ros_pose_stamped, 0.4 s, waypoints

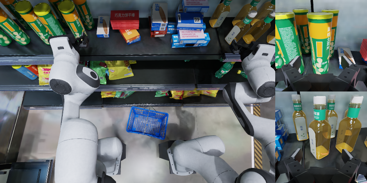R 501 -488 523, 92 -18 -34, -19 -98 0, 85. L 510 343 578, 94 13 -31, 13 -99 0, 85. Camera 0 45 1150, 36 0 -93, -1 -100 0
right_pose: {position: {x: 0.5007, y: -0.4878, z: 0.5228}, orientation: {x: 0.815, y: -0.080, z: 0.571, w: 0.055}}
right_gripper: {position: 0.0849}
left_pose: {position: {x: 0.5105, y: 0.3428, z: 0.5779}, orientation: {x: -0.808, y: -0.055, z: -0.586, w: 0.039}}
left_gripper: {position: 0.0849}

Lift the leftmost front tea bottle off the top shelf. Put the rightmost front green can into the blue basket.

right_pose: {position: {x: 0.5257, y: -0.5125, z: 0.5200}, orientation: {x: 0.817, y: 0.074, z: 0.569, w: -0.055}}
right_gripper: {position: 0.0780}
left_pose: {position: {x: 0.5641, y: 0.3523, z: 0.5804}, orientation: {x: -0.808, y: -0.055, z: -0.586, w: 0.039}}
